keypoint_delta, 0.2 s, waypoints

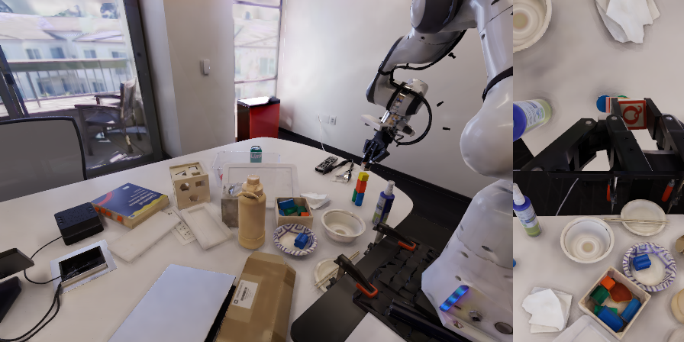R 463 454 921, -37 93 -5, -14 0 99, 27. Camera 647, 1 48 88, 100 -2 0

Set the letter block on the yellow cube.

R501511498496501528504501475
